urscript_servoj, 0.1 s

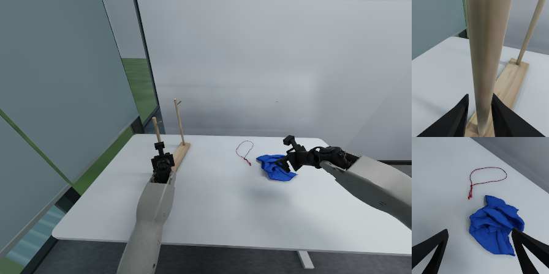R joints -23 -67 27 113 -53 -49 2, 619 -315 198, 70 25 -67, 52 -82 24, 89. L joints 9 10 -5 -106 24 41 -36, 683 300 143, 87 34 -35, 36 -93 0, 31. Torso joints -415. Base. Camera 153 61 654, 81 0 -58, 0 -100 0
servoj([-0.3933, -1.1650, 0.4766, 1.9789, -0.9298, -0.8523, 0.0433]) # right
rq_move(3) # right
servoj([0.1531, 0.1697, -0.0861, -1.8456, 0.4144, 0.7124, -0.6240]) # left
rq_move(167) # left
set_torso([-0.415])
set_base([0.000, 0.000, 0.0000])

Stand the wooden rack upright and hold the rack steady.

servoj([0.1561, 0.1691, -0.0869, -1.8445, 0.4151, 0.7120, -0.6227]) # left
rq_move(255) # left
